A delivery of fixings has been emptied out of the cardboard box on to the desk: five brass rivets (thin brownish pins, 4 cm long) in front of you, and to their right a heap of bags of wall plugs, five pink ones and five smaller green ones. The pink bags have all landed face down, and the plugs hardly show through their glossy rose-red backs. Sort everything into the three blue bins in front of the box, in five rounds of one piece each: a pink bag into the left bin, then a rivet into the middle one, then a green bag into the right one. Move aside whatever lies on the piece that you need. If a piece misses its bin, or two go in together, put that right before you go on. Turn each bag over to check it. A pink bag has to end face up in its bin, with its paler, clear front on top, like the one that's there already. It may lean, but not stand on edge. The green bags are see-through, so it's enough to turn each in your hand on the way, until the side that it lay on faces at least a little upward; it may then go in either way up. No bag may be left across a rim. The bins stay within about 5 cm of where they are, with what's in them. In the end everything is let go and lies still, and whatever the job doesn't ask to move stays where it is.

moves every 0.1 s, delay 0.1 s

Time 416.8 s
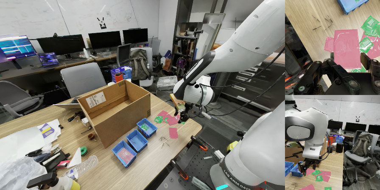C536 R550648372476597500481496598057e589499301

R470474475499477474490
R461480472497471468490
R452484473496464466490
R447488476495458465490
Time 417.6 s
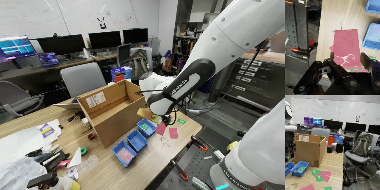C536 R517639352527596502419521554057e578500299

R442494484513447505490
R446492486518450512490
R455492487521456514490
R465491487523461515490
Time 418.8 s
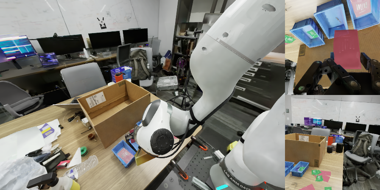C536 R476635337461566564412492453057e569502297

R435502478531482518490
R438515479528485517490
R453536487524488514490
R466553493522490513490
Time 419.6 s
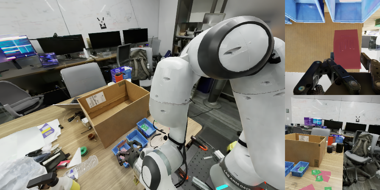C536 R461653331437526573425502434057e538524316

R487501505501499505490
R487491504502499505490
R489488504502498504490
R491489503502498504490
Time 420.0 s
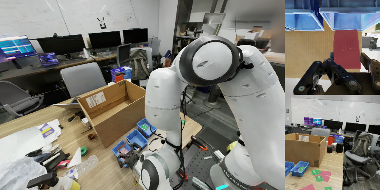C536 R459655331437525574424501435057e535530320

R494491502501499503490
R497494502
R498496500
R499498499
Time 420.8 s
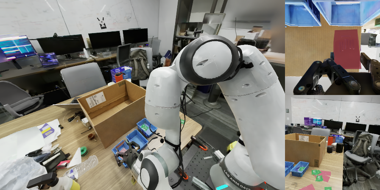C536 R457653332436523573425500434057e535531322

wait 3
R501504501
R501508501
R500517502e495521521
R499525503e491531527
R498532504
R497537505
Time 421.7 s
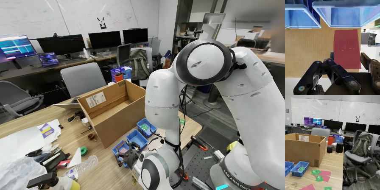C536 R458658333435522573425498434057e533536325

R494534503e489541526
R493530502e491538523
R494525503
R495521503
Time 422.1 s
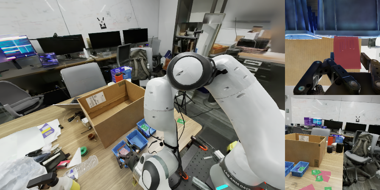C536 R457665333435523573425498434057e531543331

R495514501
R495509500e499513508
R496506500e500510507
R497505500
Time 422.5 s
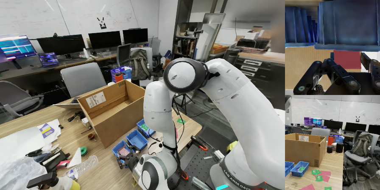C536 R457666333436523573425498434057e531547333

R498505501
R498504500
R498504500
R498503500
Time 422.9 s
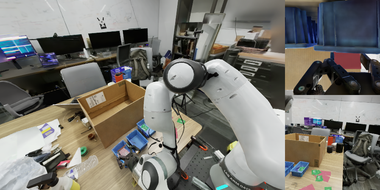C536 R456667333436523573425499434057e531548334

R499502500
hold
hold
hold
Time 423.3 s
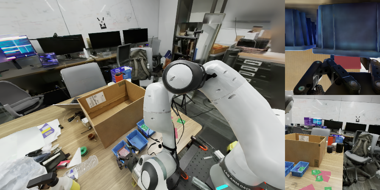C536 R456668333436523573425500434057e531549334

hold
R500499500500499500514
R500499500500499500513
R500499500500500500513
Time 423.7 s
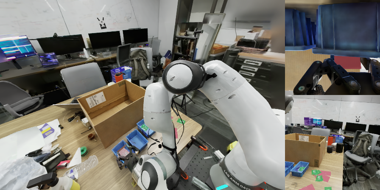C536 R456668333436523573425500434065e531549334

R501499500500500500508
hold
hold
hold
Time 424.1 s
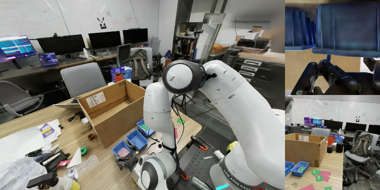C536 R456668333436523573425500434070e531549334

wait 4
R503492497
R505484495
R513468492502500493500
R522455491504500486500e531449497
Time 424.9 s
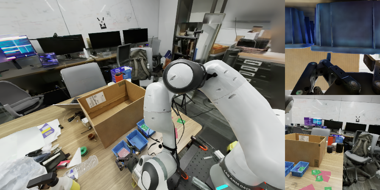C536 R457664331436524573425502434070e534544334

R539459498506498475500e543435493
R554469505507496467500
R565485515508493456500
R569494519509490449500
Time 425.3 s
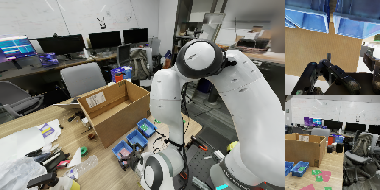C536 R468658330443537573431526433070e543532333

R564496519507486445500
R558496517505482445500
R552494516502478447500
R548494514498474449500
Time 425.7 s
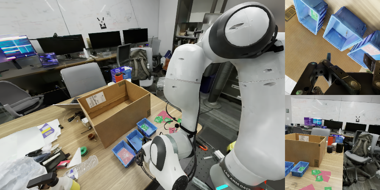C536 R488660336463566565477562425070e559515326

R544494513494472454500
R541494512491471458500
R538495512488471464500
R535496511486471469500
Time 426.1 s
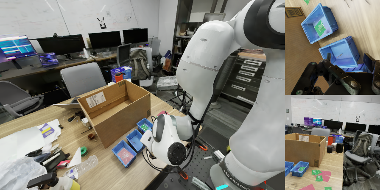C536 R500661338478583551523556420070e569507319

R531496509485473476500
R528497509484475480500
R526498508484477485500
R524498507485479487500
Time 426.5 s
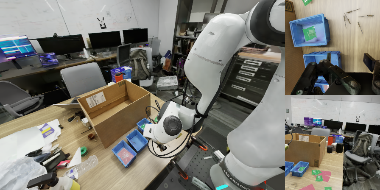C536 R512662341491595530559530425070e574505318

R524499508485480490500
R524500508486481492500
R524510509485481494500
R524521510485481495500
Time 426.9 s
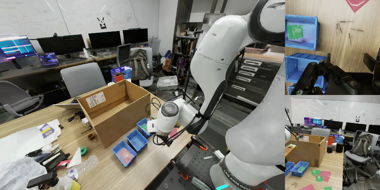C536 R520664343498599517575513435070e578506322

R515532507485483497500
R504541503485486498500
R495539501488491500500e498536558
R489535503491495501500e493534549
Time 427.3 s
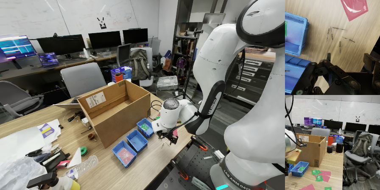C536 R527674343501600503585501448070e581511332

R488525505495498501500
R488515507
R489507508
R491504510
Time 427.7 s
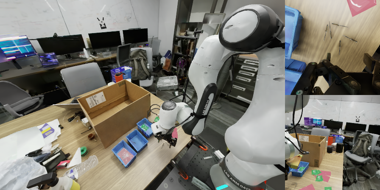C536 R526678342501600499586499449070e580516339

R493502510
R493502510
R494502508
R495502504
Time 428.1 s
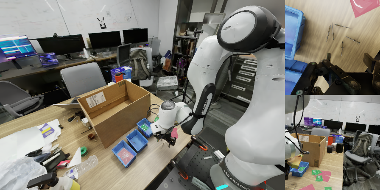C536 R525678344500600500586500449070e580517340

R497502501
R499501500
hold
hold
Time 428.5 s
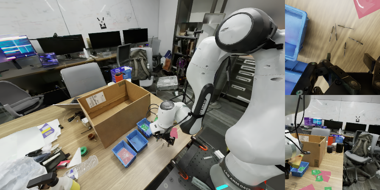C536 R524679344500600500586500450070e579518340

hold
hold
hold
hold
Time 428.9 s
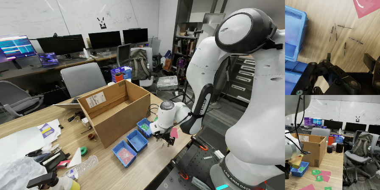C536 R524679344500600500586500449070e579518341

hold
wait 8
R501500500501500500460
R502501501501500500460
R502504502500501500460
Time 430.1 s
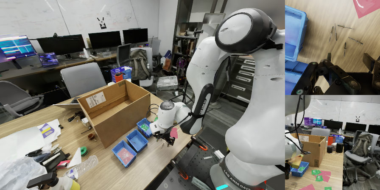C536 R524679344500600500586500449053e579518341

R503507503500501500462
R503508504500501500472
R502510504500501500481
R499512503499501501491
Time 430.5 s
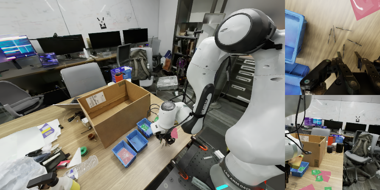C536 R526680345501600502586500448020e579518341

R497513502
R496515501
R495516500
R495515499
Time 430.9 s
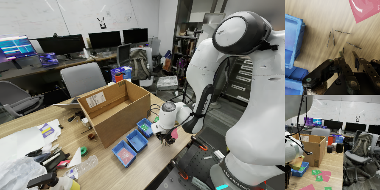C536 R527682346501600502585500448019e579519343

R495513499
R495511499
R495509499
R496508499
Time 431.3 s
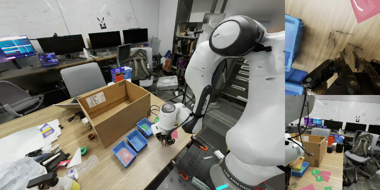C536 R527684346501600502585500448019e578521344

R496508499
R496508499
R496508499
R496508499
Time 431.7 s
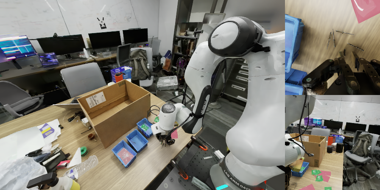C536 R526684346501600502585500448019e578522345

R496508499
R496508499
R497508499
R497507499
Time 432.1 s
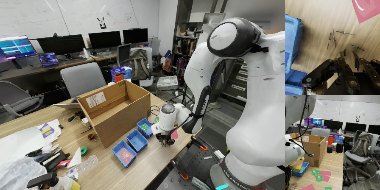C536 R526685346501600501585500448019e577523346

R497505498
R497503499
R498502499
R498502499
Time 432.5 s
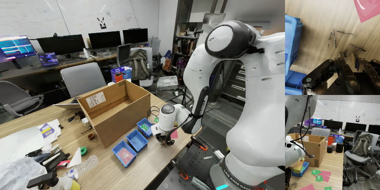C536 R526686346500600500585500448020e577524347

R498503499
R500500500
hold
hold
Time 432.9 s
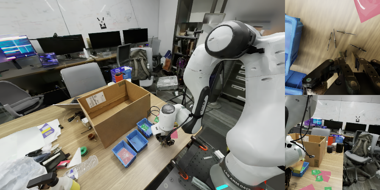C536 R526686346500600500585501448020e577524347

hold
R500500500500500500480
R499499500500500500480
R499499500500500500482
R501497500500500500492
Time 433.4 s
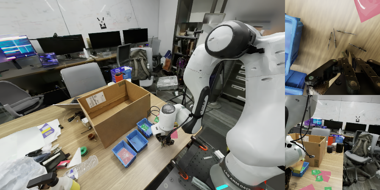C536 R526686346499600500585501448003e577524347

R500489500
R500482500
R500464501502500496500
R501446501505500493497
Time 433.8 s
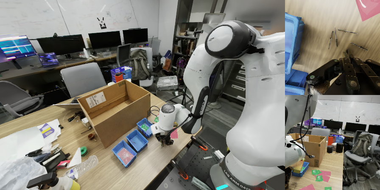C536 R523685346498600499585501447003e577521344

R506430501509501487497
R516422501513501482497
R524416501519502474497
R530413502523504468497
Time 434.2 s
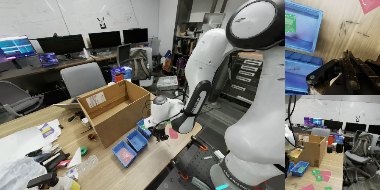C536 R516666346506600503582497443003e578510327

R523423504524505467497
R511434506523506470497
R487458508517508480497
R466480506510511489497
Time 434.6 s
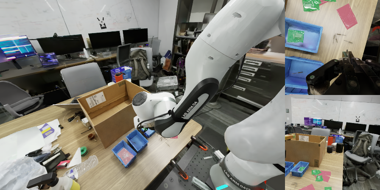C536 R515645347533591525578489438003e574502306

R443501505498513505497
R427516503487514517497
R431528503481513521497
R438536503481511522497e494535569
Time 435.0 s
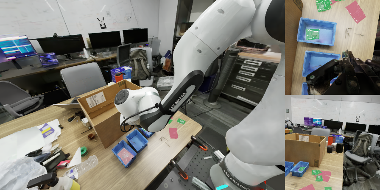C536 R492645349520597517571498429003e572509323

R459556499482508520497e492540565
R476573495484506518497
R491578492489504512497
R498577491492502506497
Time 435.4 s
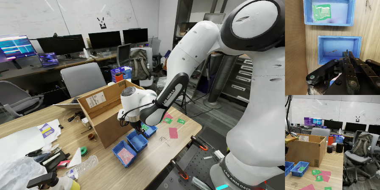C536 R484662351502600504567501425003e569519338

R499560492496501502497
R496543495
R495526499
R496515501
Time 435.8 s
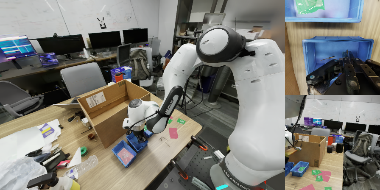C536 R484680348500600499566499425003e564530348

R498506503
R500500503
R501497503
R501496502
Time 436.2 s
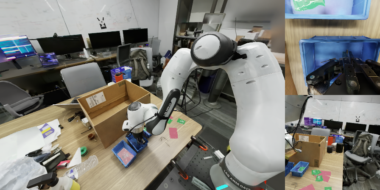C536 R483682348500600499566499425003e562533349

R502496502
R502496502
R502496502
R502496501
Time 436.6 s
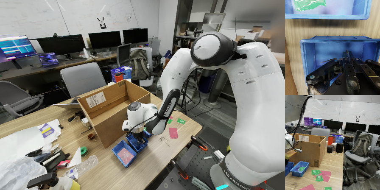C536 R483682348500600499566500425003e562533349

R502496501
R502496501
R503497501
R503497501
R504499500
R504500499
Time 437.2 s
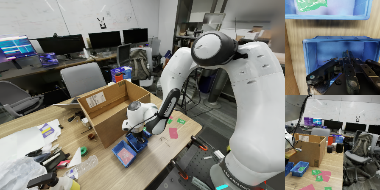C536 R483681349500600500566500425003e562532348

R503500499
R502500499
hold
hold
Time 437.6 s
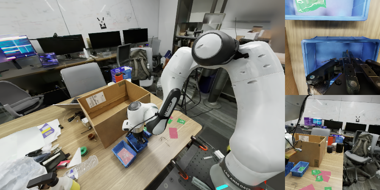C536 R483681349500600500566500425003e562531348

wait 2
R500492500500500500540
R500484500500500500540
R502464501500500500540
R503445500499500499540
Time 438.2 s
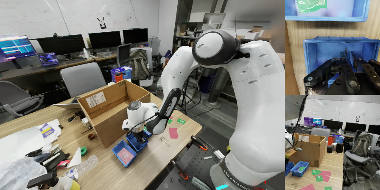C536 R483678349500600501566501425022e564529346

R516444509502499497540
R529450518505498494540
R550469533512497488534
R565484543518496483525
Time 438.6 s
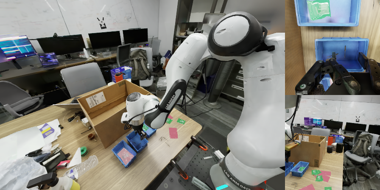C536 R490664356506599509566503425063e569519339

R574494551526495476516
R577498558532494471507
R574499558532494470500
R570500558529494471500e477506496
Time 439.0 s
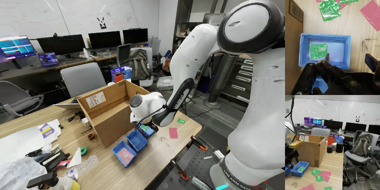C536 R515663374533586539571505430075e568515333

R568502558521495478500e488507503
R569505559513496483500
R566511554506497488500
R563516549502498491500
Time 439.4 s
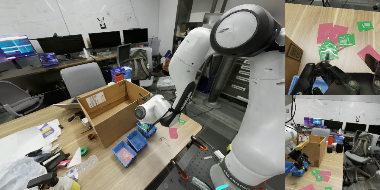C536 R536662392546571554574504433075e567516334

R546529533500499494500
R529542519497498496500
R511548506496498499500
R500549501496499500500
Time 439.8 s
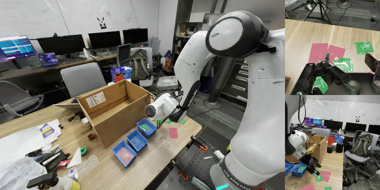C536 R547667399549567556575501433075e568519338

R495543500496499501500
R494536500497500501500
R494529500
R495524500
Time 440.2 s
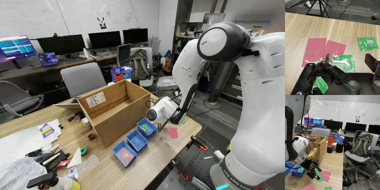C536 R547675399548569555575501433075e567524343

R495521500
R496520500
R496519499
R497519499
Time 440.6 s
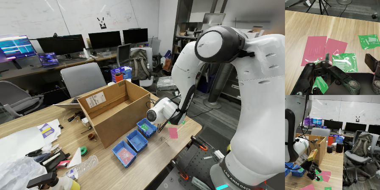C536 R547677399548569555574501433075e566526345

R497518499
R497518499
R497517499
R497516498
